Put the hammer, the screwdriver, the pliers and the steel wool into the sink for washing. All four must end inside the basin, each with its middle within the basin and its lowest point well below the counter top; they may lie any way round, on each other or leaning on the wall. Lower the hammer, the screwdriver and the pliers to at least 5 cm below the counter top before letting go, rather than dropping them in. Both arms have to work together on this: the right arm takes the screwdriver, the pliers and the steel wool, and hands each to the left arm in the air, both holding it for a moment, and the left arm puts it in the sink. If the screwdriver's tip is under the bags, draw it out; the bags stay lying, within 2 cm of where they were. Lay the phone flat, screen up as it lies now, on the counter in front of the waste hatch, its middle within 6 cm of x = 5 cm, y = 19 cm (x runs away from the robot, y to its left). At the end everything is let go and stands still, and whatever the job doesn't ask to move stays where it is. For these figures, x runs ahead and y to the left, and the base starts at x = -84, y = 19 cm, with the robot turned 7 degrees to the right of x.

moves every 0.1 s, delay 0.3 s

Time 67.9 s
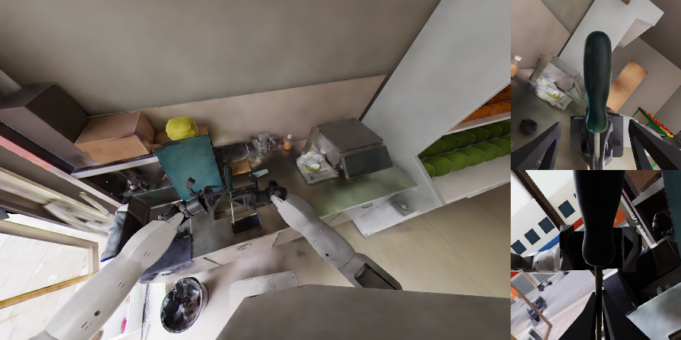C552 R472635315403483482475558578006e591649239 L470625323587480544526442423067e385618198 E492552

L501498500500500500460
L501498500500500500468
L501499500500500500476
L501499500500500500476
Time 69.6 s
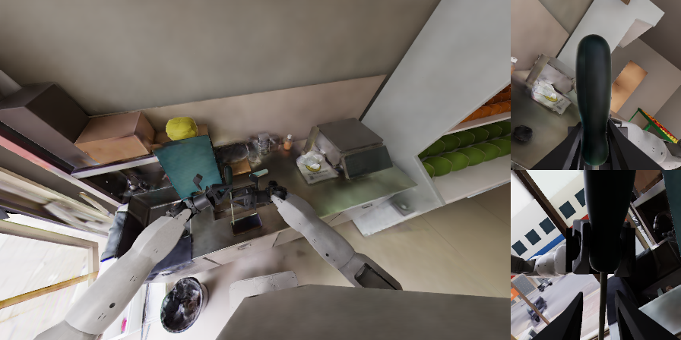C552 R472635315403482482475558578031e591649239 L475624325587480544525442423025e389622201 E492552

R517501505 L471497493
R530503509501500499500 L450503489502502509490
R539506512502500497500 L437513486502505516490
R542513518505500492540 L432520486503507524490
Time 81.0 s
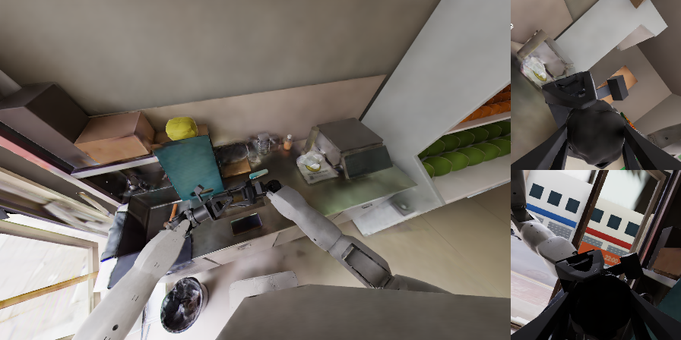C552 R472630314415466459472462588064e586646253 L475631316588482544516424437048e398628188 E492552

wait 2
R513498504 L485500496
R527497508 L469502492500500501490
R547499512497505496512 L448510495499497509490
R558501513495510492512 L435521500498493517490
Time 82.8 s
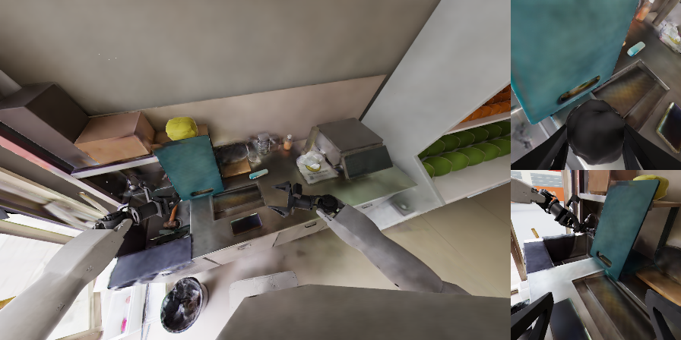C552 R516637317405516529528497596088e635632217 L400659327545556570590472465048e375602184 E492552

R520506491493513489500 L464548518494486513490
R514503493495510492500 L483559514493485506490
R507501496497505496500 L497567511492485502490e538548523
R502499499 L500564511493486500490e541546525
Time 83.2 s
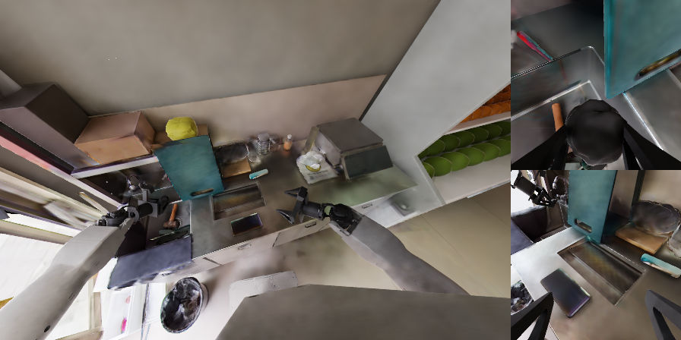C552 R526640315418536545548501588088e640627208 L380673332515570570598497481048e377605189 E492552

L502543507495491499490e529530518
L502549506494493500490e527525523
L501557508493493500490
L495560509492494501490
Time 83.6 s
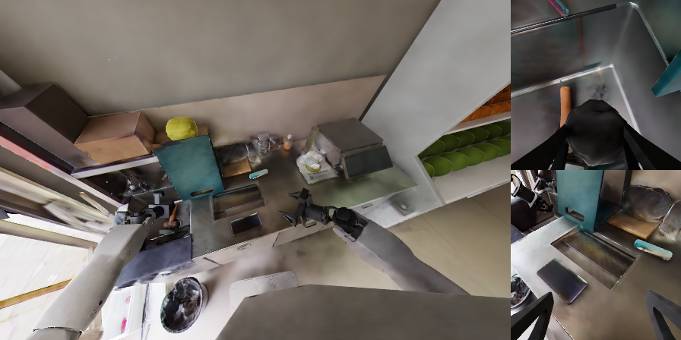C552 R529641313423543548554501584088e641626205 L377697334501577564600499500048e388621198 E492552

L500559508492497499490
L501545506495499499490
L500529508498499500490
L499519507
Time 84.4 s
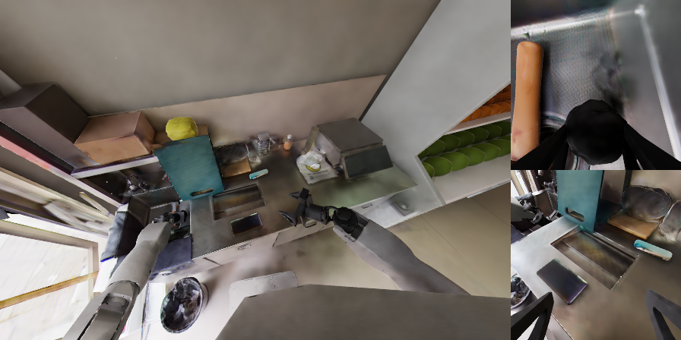C552 R529641313423543548554501584088e641626205 L377736336496586550600500509048e405633218 E492552

L500497502
L500497502
L500498501
L500498501
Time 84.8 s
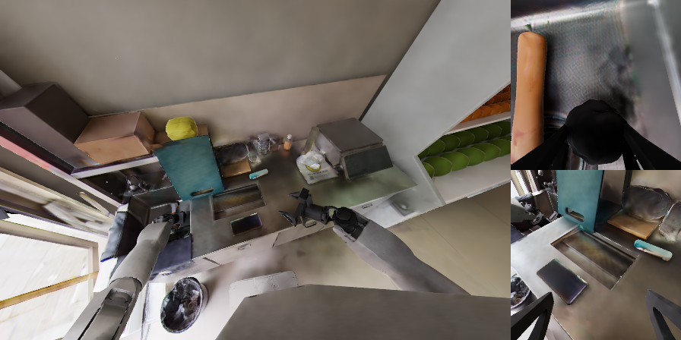C552 R529641313423543548554501584088e641626205 L375738336495587550600500509048e406633220 E492552

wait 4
L500499500500500500523
L500499500500500500523
L500499499500500500520
hold
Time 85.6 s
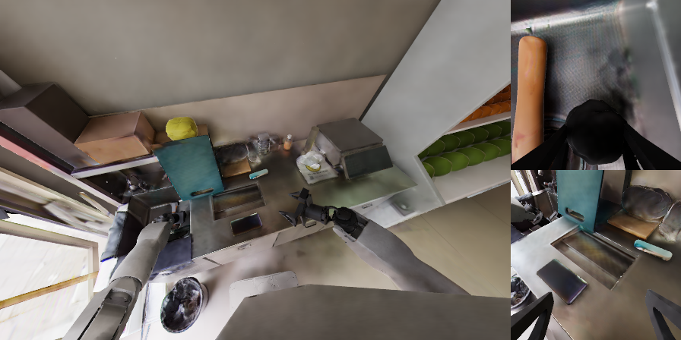C552 R529641313423543548554501584088e641626205 L375737336495587550600500509049e406633220 E492552

hold
hold
hold
L499484500
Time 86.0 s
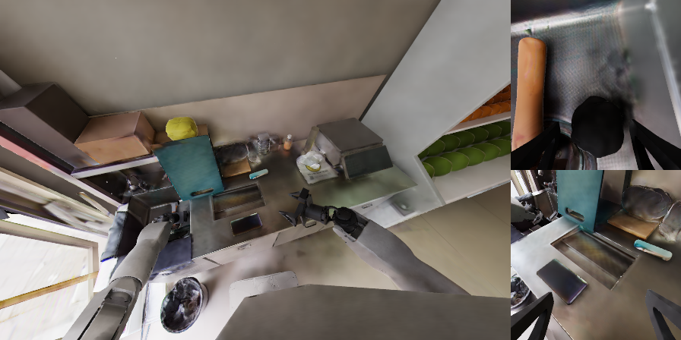C552 R529641313423543548554501584088e641626205 L375737336495586550600500509069e405633220 E492552

L499468500
L498451498505500501500
L488462494505500502500
L489463485506500502500
L496477488504500501500
L502469486506501500500
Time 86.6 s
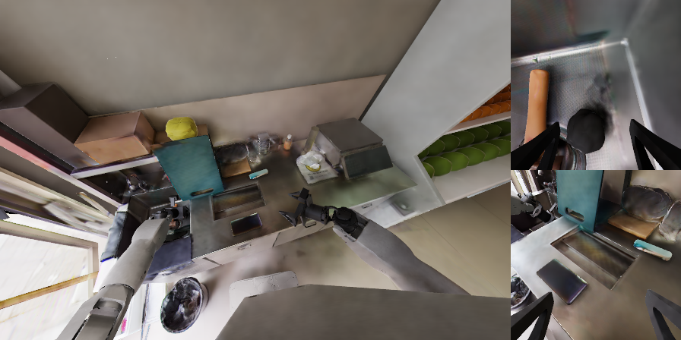C552 R529641313423543548554501584088e641626205 L378722340497583555600499508069e402631214 E492552

L499477486504501501500
L499462489508502500500
L492472485505501501500
L493469480505501501500e490487467
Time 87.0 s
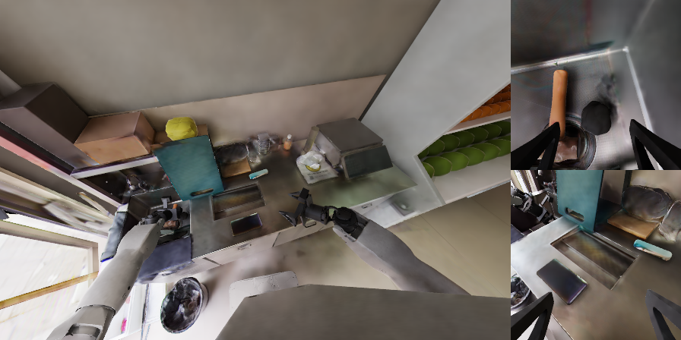C552 R529641313423543548554501584088e641626205 L378709336497578563600498507069e395627202 E492552

L498477479503502501500e493489471
L501473476505502500500
L504479477503503500500
L500475475504502500500
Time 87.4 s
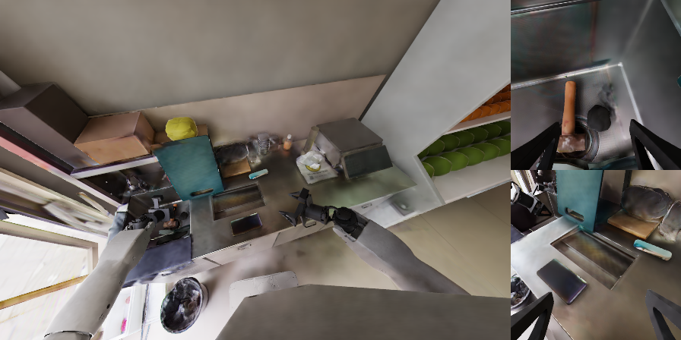C552 R529641313423543548554501584088e641626205 L373695332496572570600499507069e391623191 E492552

L498474478504502501500
L498471478504503501500
L501474478503503501500
L500474477504503500500
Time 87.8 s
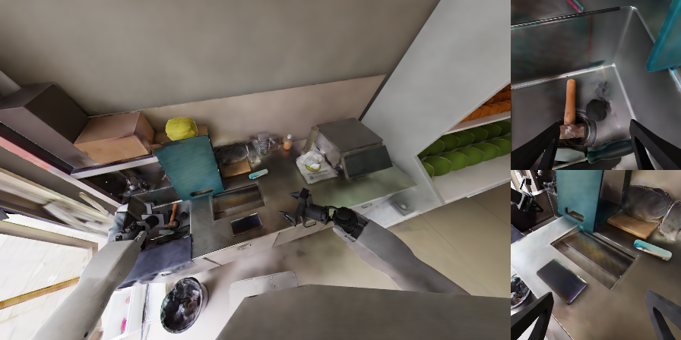C552 R529641314423543548554501584088e641626205 L375688323498568573600499504069e388618181 E492552

L502479476503503500500
L502479475503503500500
L502478478503502500500e501485474
L502477479503502500500e503487474
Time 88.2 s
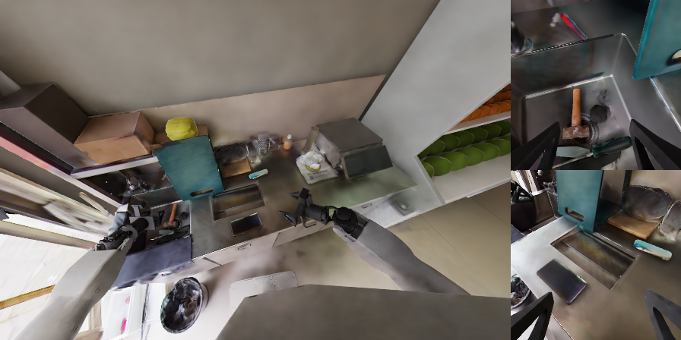C552 R529641314423543548554501584088e641626205 L374674316500562579600500500069e385610170 E492552

L504479479503502500500
L504489485
L503502491
L504506495
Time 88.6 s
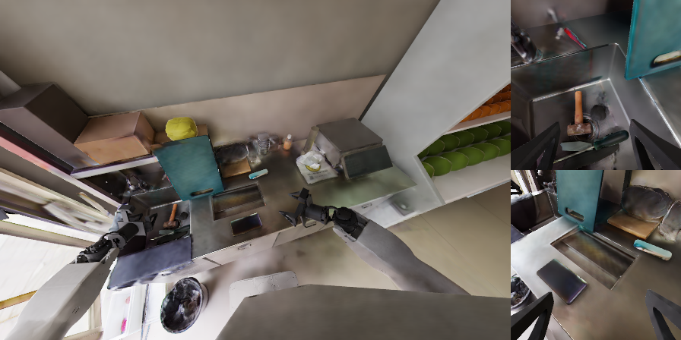C552 R529641314423543548554501584088e641626205 L373664311502557582600501497069e384605162 E492552

hold
L498498500
hold
hold
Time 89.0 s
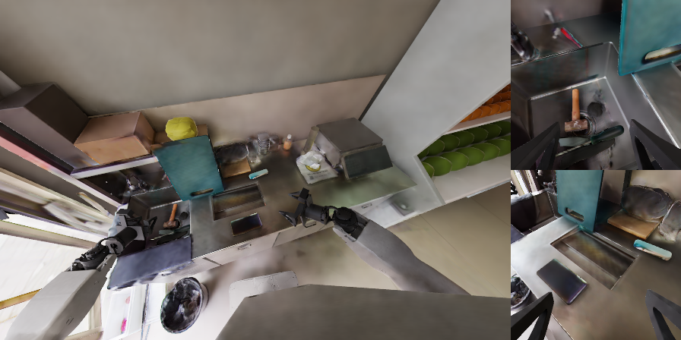C552 R529641314423543548554501584088e641626205 L375664307503557582600500496069e385603158 E492552

hold
hold
hold
hold
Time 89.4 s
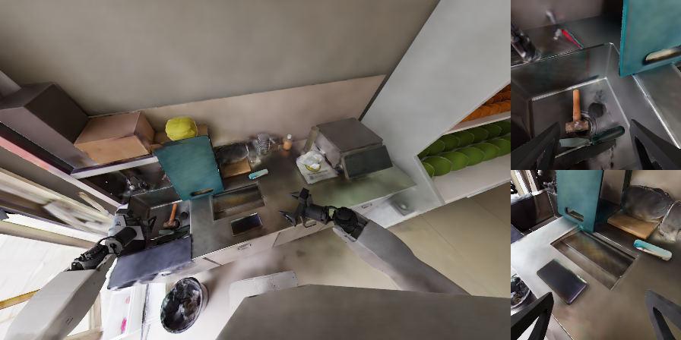C552 R529641314423543548554501584088e641626205 L375664307503557582600500496069e385603158 E492552

hold
hold
hold
hold
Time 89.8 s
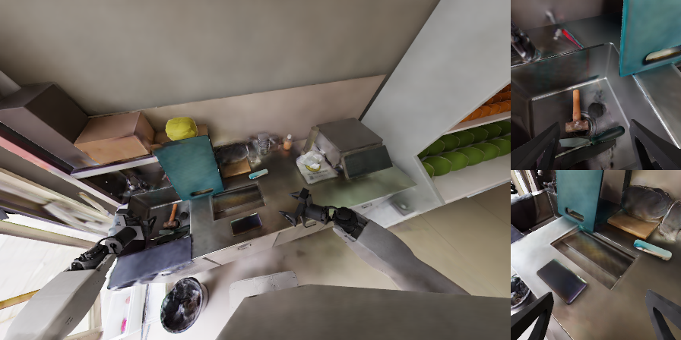C552 R529641314423543548554501584088e641626205 L375664307503557582600500496069e385603158 E492552

hold
hold
hold
hold
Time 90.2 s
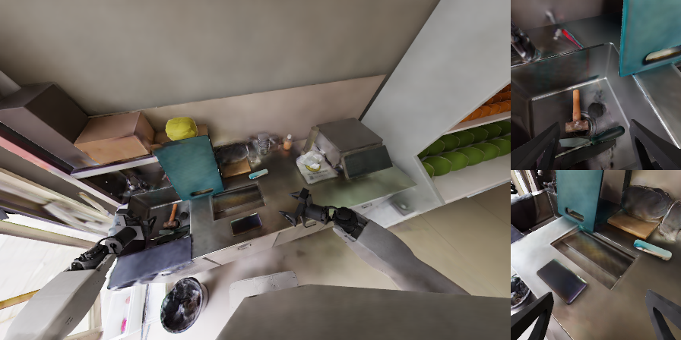C552 R529641314423543548554501584088e641626205 L375664307503557582600500496069e385603158 E492552

done
